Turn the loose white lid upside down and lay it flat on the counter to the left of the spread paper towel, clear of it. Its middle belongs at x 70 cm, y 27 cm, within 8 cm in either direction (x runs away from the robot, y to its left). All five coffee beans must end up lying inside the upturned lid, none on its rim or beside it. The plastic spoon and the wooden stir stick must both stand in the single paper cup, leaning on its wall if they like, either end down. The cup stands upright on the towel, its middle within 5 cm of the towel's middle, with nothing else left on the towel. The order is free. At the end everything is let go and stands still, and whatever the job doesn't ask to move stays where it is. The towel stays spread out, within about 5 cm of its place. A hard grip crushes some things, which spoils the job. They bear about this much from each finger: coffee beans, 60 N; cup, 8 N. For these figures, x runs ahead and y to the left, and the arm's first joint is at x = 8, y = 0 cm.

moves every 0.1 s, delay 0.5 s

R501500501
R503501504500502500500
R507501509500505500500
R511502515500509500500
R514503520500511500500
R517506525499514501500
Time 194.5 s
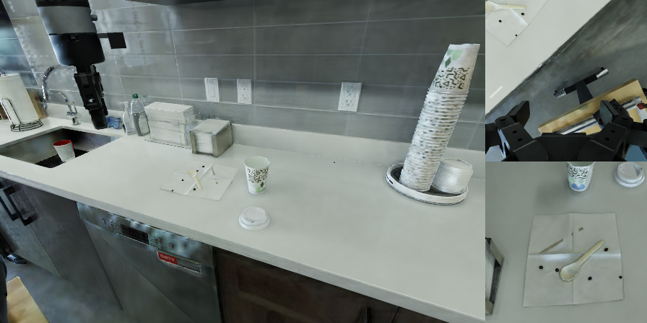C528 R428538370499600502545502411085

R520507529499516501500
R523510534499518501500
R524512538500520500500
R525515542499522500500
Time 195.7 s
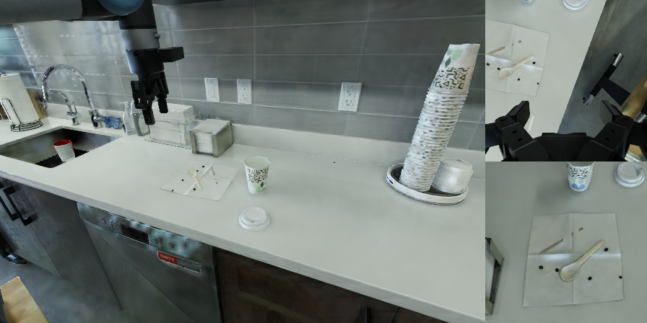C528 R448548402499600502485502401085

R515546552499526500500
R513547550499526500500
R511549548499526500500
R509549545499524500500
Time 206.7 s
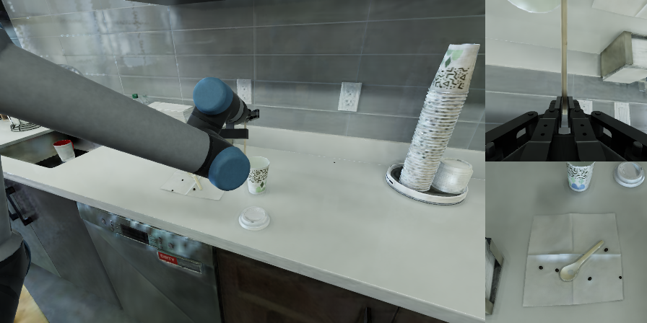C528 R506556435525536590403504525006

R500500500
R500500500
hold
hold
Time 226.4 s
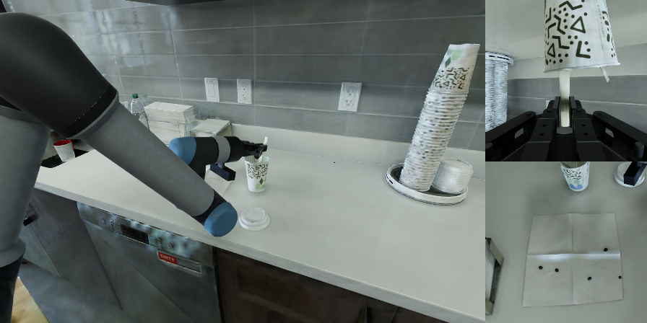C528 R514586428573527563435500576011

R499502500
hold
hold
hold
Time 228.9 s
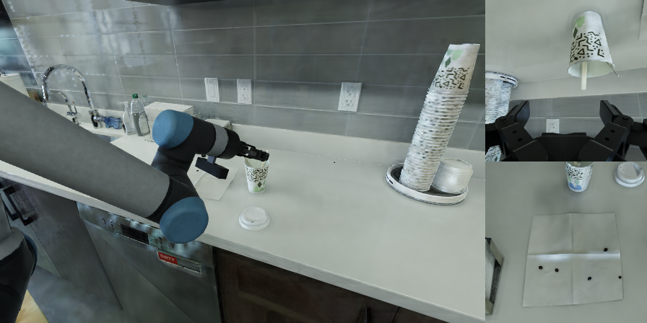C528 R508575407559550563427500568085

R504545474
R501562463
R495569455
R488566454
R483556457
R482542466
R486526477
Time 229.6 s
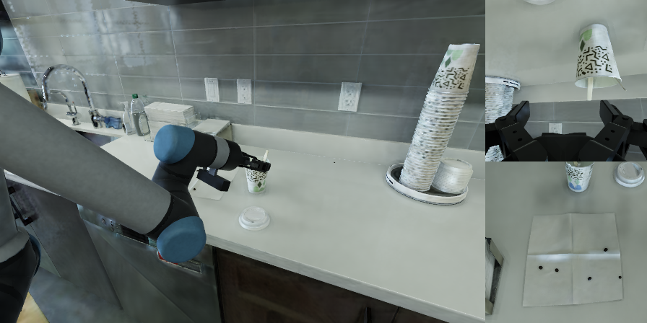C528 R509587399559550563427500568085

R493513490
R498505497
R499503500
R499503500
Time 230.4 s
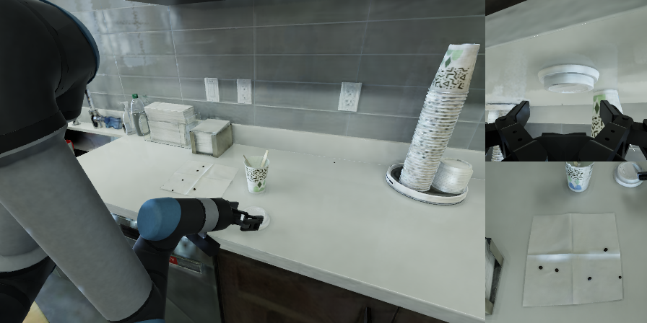C528 R503610382559550563427500568085

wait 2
R505506507
R513518520
R516524526
R511516518
R504505506
hold
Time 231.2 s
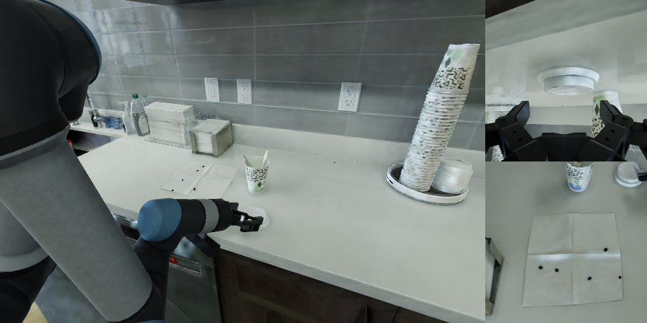C528 R504612383559550563427500568085

hold
hold
hold
R500498500500500499473
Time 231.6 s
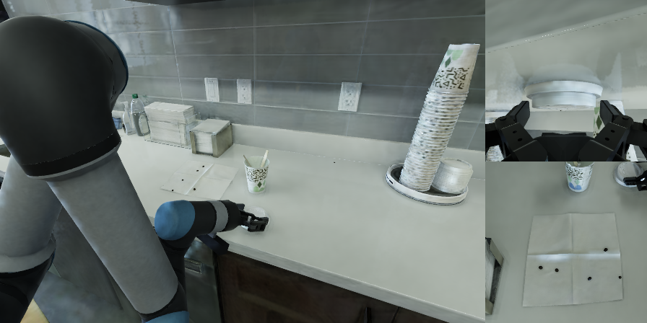C528 R507617388559550563427500568085

R500498500500500500473
R500498500500500500474
R500499500500500500487
R500488500500500500488
R500476500500500500488
R482465510495495495488
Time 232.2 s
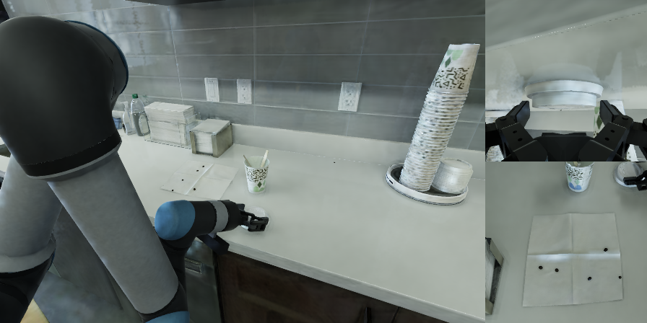C528 R507617388559550563427500568071

R464464521490491489490
R450464529486488485490
R451464529486489485490
R468477518479482477490
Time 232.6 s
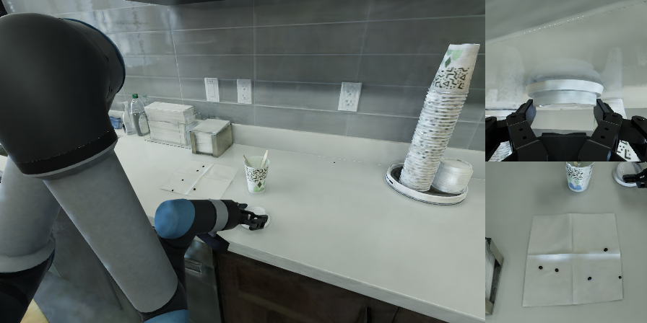C528 R507613388559550563427500568070

R485490508472476470490
R499501499466471464490
R499501500466471464490
R500500499466471463490
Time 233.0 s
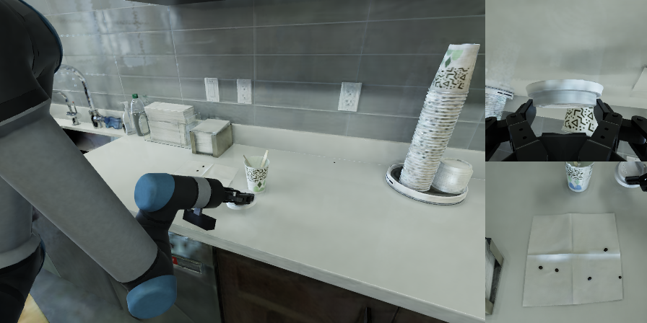C528 R493600397559550563421521558069

R500500499466471464490
R500500499466472464490
R499501500466472464490
R500500500467472464490
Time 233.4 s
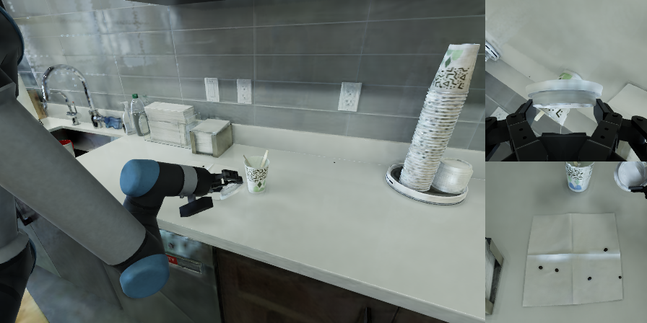C528 R490598399559550564431572508069

R500501500466471464490
R500501500478482477490
R500500499490492490490
hold
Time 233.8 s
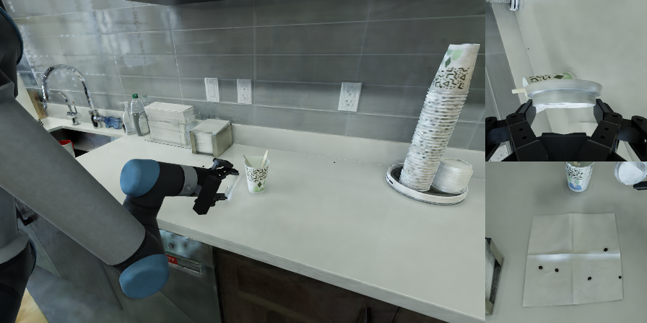C528 R490597399559550564475586455069

hold
hold
hold
R497501504500498499490
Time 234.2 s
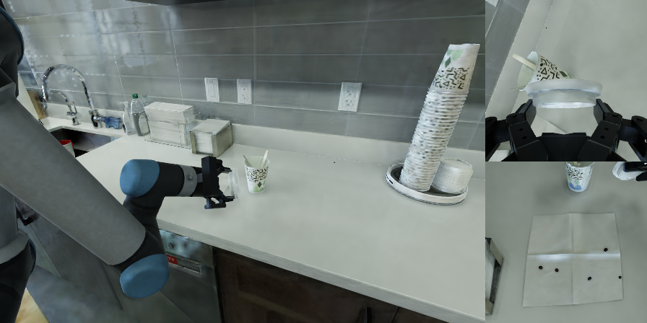C528 R490598399559550563508575434069

R488502516497494496490
R475505533494487491490
R459507550490480486490
R444511562489474482490
R429513569488470479490
R416516572488468476490
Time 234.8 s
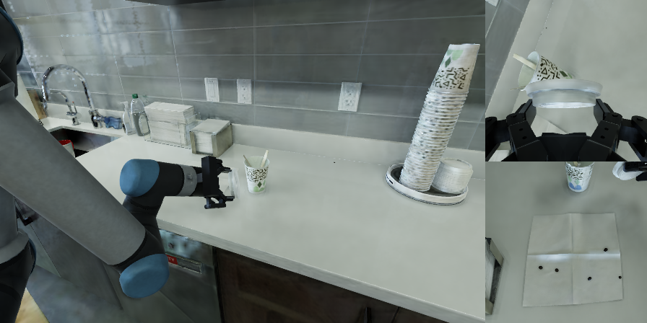C528 R488598402557550565513573433069

R405518570489466473490
R396519565490466472490
R391520556492467472490
R392519545494469474490
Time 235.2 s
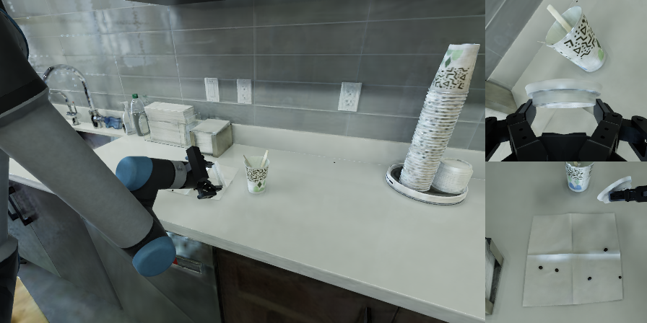C528 R471601421548548574544560433069

R399519534497472476490
R412516524498477480490
R431513516499483484490
R457509508499489490490
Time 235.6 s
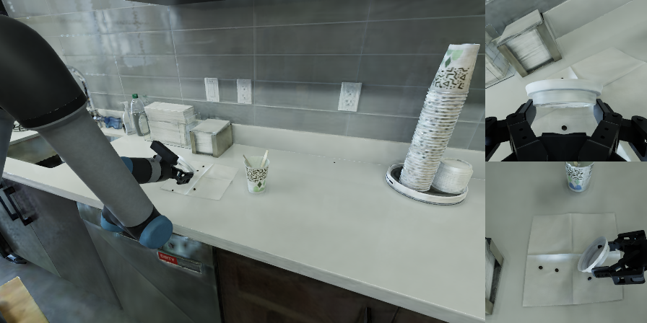C528 R430608446527544585587526459069

R481505503500495495490
R495502501
hold
hold
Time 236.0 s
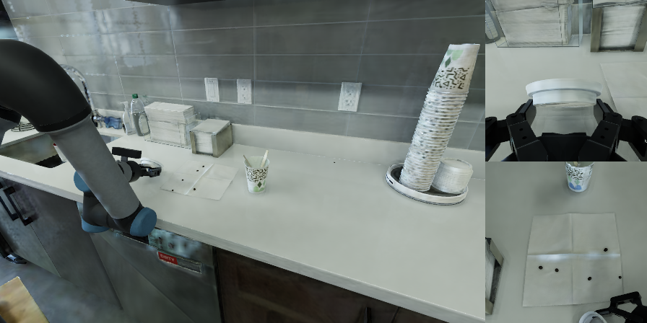C528 R400613454514541590599503484069

hold
hold
hold
hold
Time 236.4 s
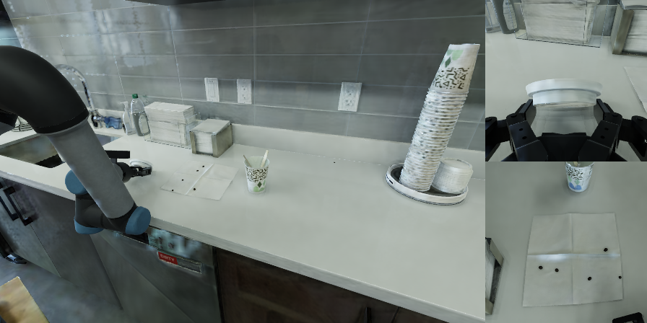C528 R397613455512541591599500486069

hold
R499497494500500500516
R498493488500500500516
R497482476500500500516
R497473469500500500509
R505474476492500501460
R513481489483500502460
R519486498477500503460
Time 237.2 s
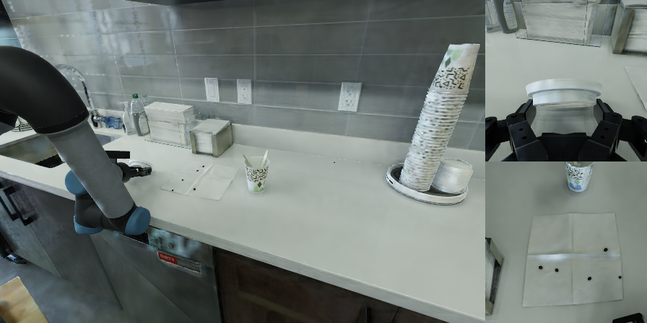C528 R397612452512541590599500487081

R519486498477500503460
R520486498478500503463
R520486498478500503475
R520485498478500503489
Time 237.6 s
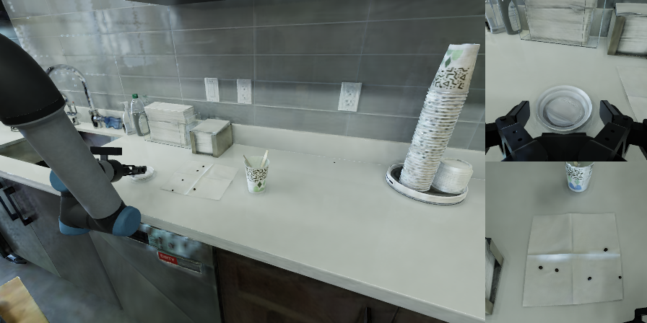C528 R398606445512550586599500487071

R520485498478500503500
R521485498478501503500
R521486498478501503500
R521485498477501503500
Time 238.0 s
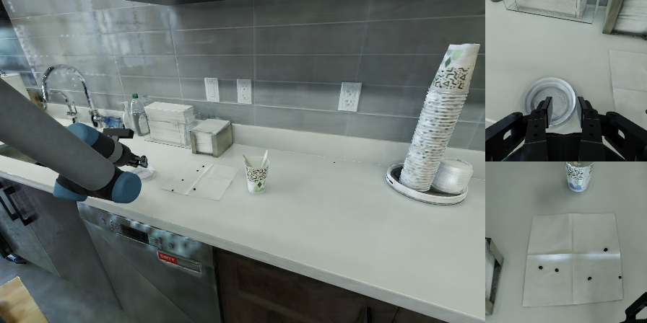C528 R405602445508575565599500487020

R520485498477500503500
R514490498486500502500
R507496499494500501500
R502500499
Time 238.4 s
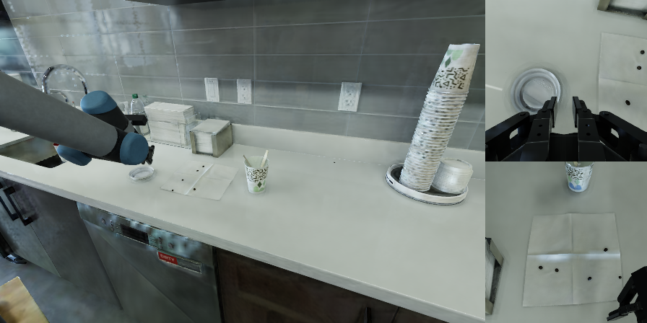C528 R412598444505591541599500487020

hold
hold
hold
R516511501496500500500
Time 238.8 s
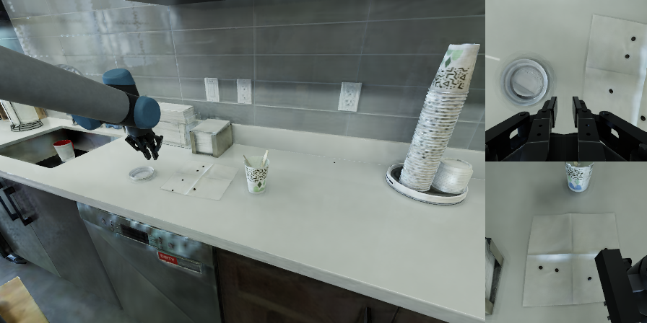C528 R416595444503597525599500487020

R548536501485500501500
R577560498476500503500
R572558494477500504500
R539533495488500502500
R511510498496500501500
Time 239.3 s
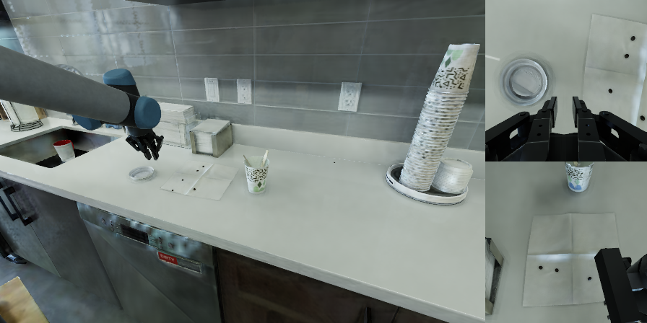C528 R419597444503597522599500487020

hold
hold
hold
hold
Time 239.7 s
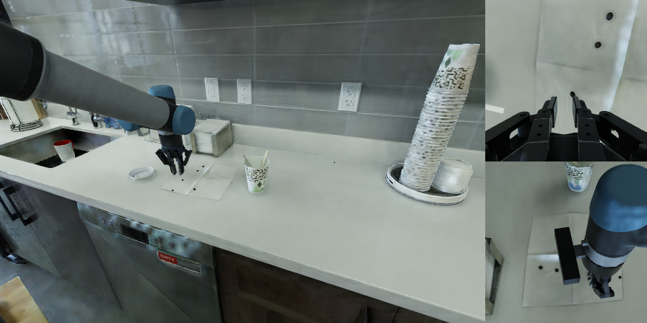C528 R439614443500600500599500487020

R501506501
R502515504
R502519505
R501514503
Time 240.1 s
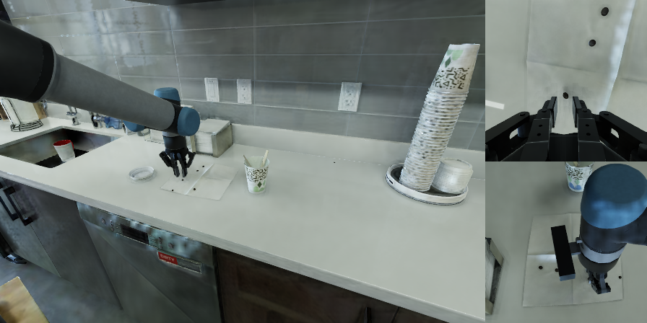C528 R439614443499600500599501487020

R500505501
hold
hold
hold
hold
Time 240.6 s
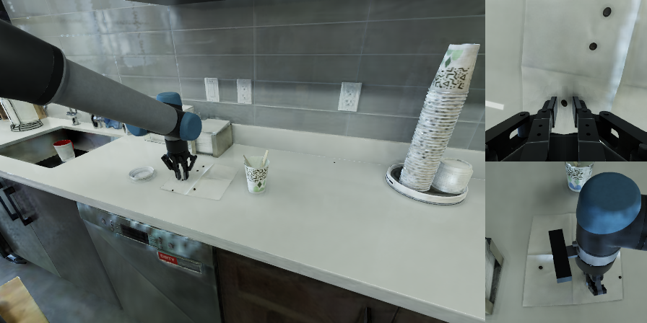C528 R440618444499600500599500487020

hold
R499501500500500500480
R499502500500500500480
R499501500500500500480
R499501499500500500493
R499484499500500500493
R499467499500500500493
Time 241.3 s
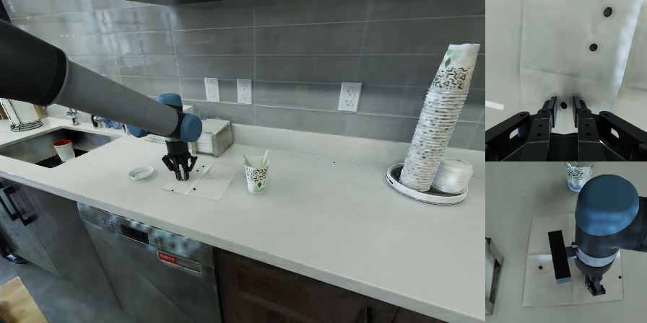C528 R440618444499600500599501487020

R499469499
R500484500
R500496501
R500497501
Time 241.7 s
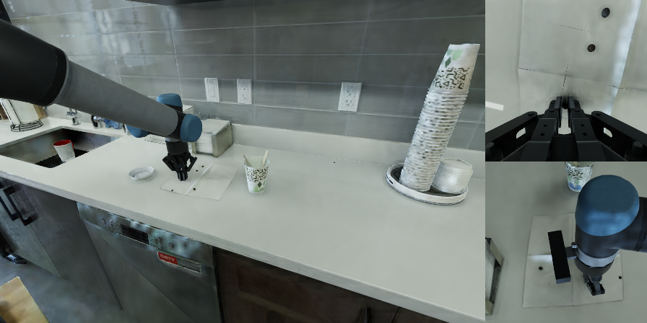C528 R440618444500600500599500487008

R500497501
R500497501
R500497500
R500498500
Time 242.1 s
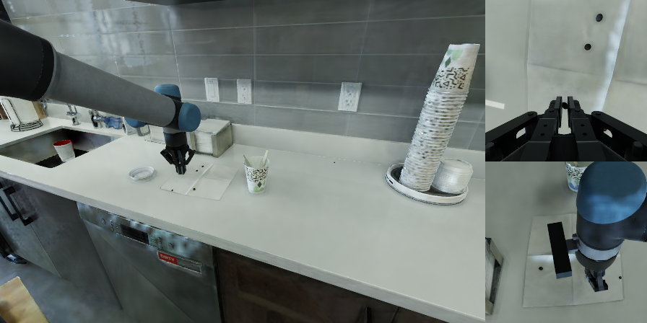C528 R440611444499600500599500487008

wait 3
R475500511
R419501532
R365503546
R397504532
R426505517
R473504505
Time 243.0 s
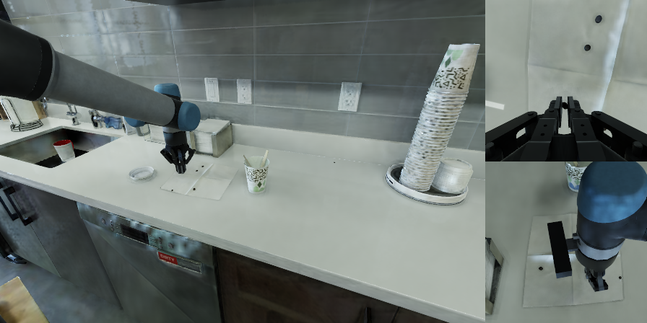C528 R435610446500600500599500486008

R478504504
R500503500
R500503500
R501502500
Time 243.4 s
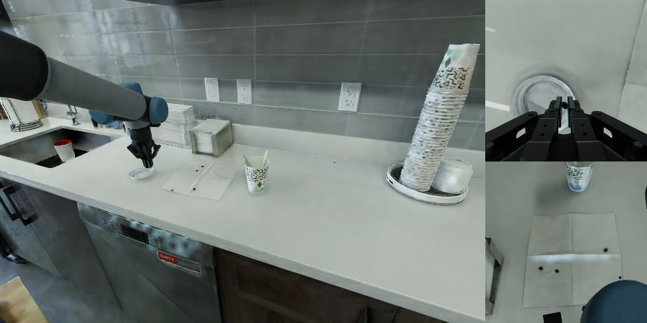C528 R401610457500600500599500487007

hold
hold
hold
R500506499
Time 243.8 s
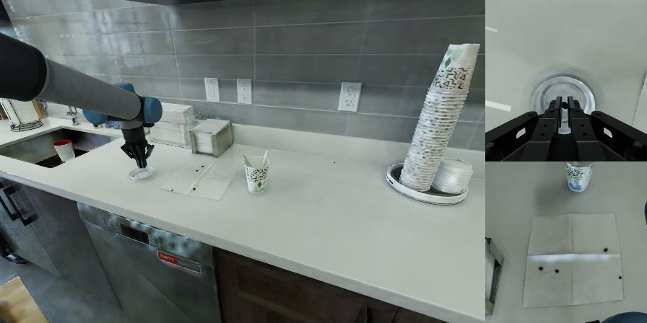C528 R398611457500600500599500487007

R500511499
R500513499
R500511499
R500510499
R500507499
R500505499
R500502498500500500514
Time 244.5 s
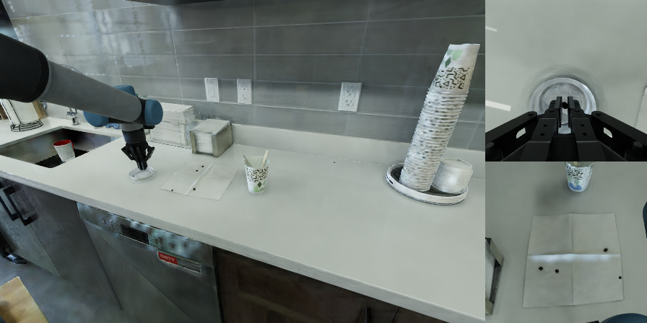C528 R398614457500600500599500487007

R500501498500500500512
R500481499500500500512
R500462499500500500505
R500465500
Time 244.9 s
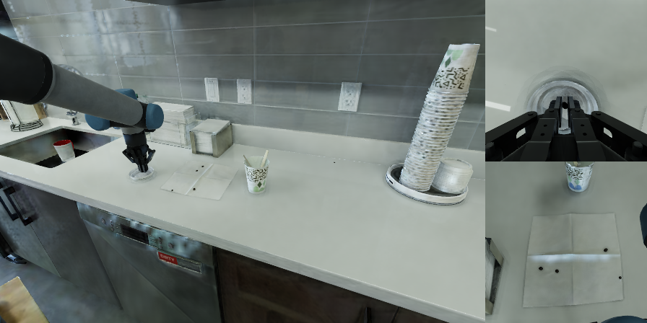C528 R398616458500600500599500487007

R500483500
R501497500
R501497500
R500497500
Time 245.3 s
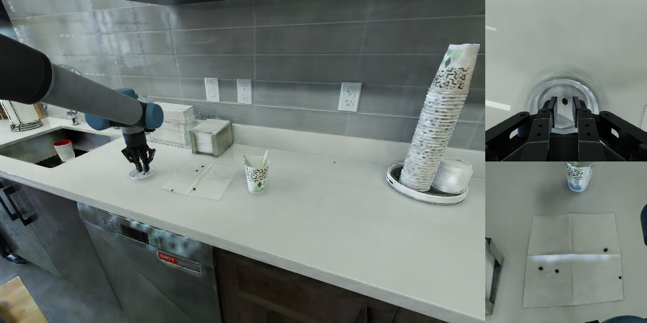C528 R398611457500600499599500487020

R500498500
hold
hold
hold
hold
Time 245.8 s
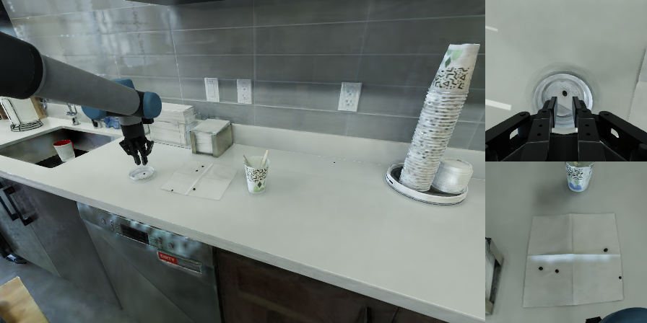C528 R398607457500600500599500487020

hold
R531504506
R602513514
R669523512
R629519505
R591515496
R533507498
R526506498
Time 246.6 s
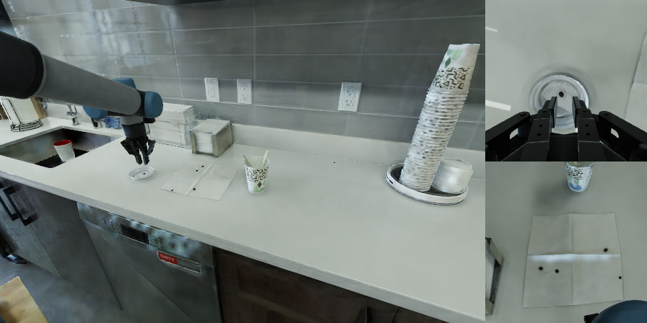C528 R418609460500600500599500487020

R500503501
R500503501
R500503501
R500503500
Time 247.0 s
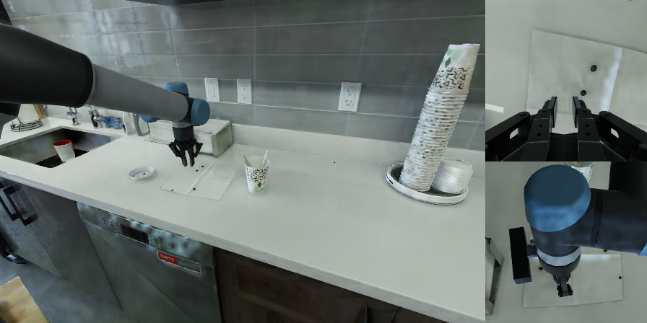C528 R450613460500600500599500487020

R500502500
hold
hold
hold
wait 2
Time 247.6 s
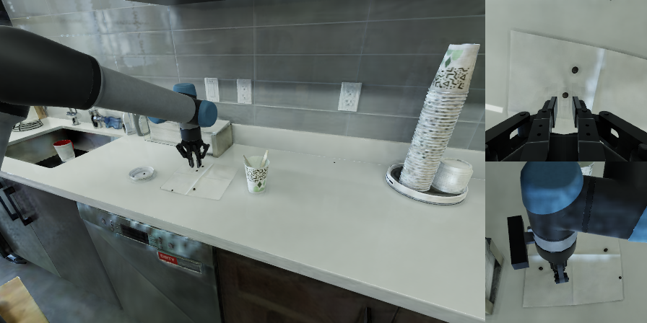C528 R450614460500600500599500487020

R500506502
R501516505
R502520506
R501513504
R500503502
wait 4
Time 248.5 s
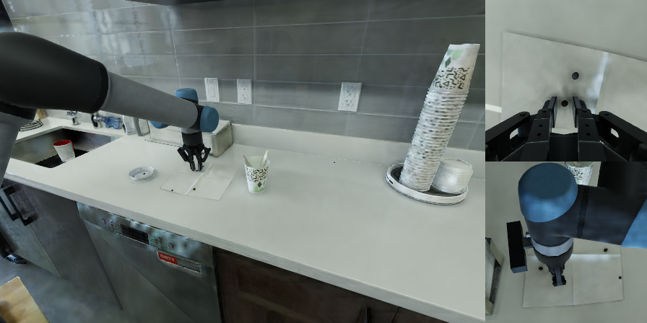C528 R451619461500600500599500487020

R500501500500500500480
R500501500500500500480
R500501500500500500480
R499499499499500500492
R500482499500500500492
R499464499500500500492
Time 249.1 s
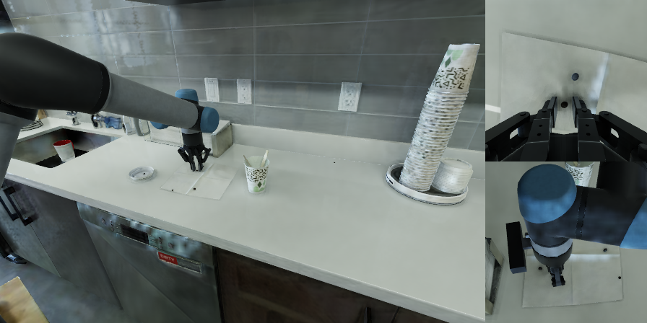C528 R451618461500600500599500487020

R500468500
R501483500
R501496499
R501496500
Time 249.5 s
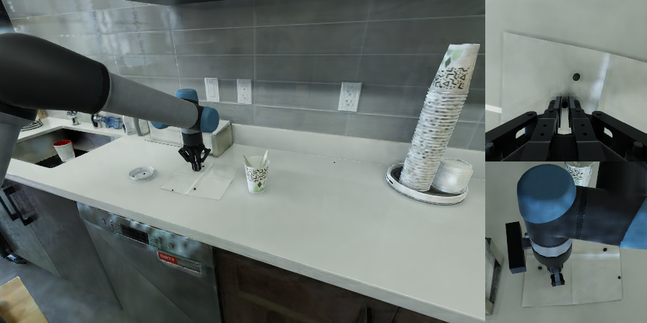C528 R450616461499600499599501487008

R501496500
R501496499
R501498499
hold
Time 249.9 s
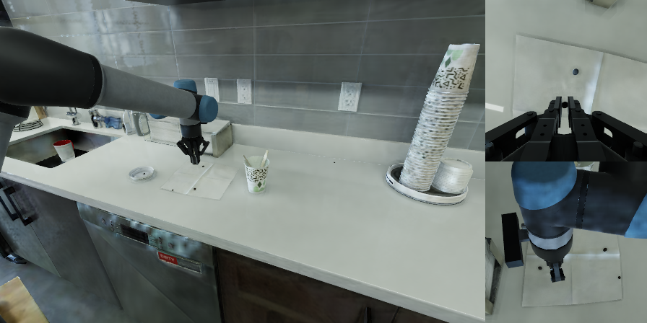C528 R450610461499600500599501487008

hold
hold
R483500501
R441501503
R390502500
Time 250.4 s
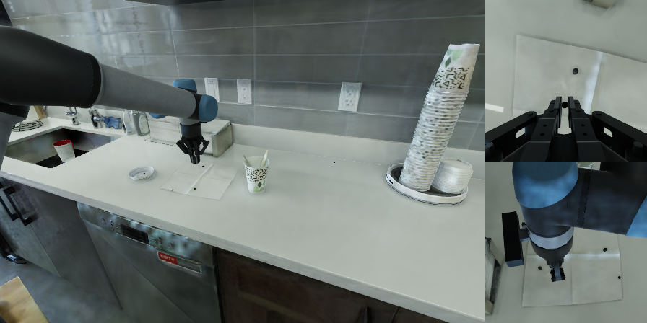C528 R450610461500600500599500487008

R359503492
R365504483
R403504482
R453502489
R487500496
hold
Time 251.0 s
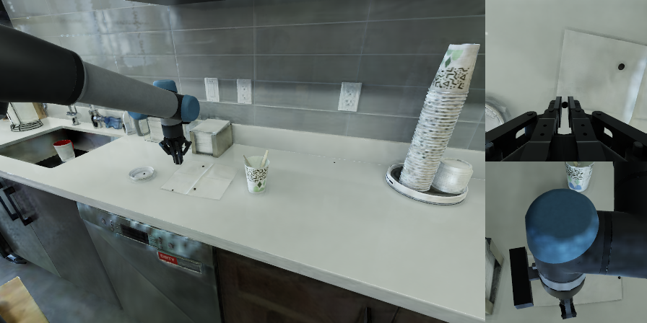C528 R413611460500600500599500487008

hold
hold
R499506500
R499512500
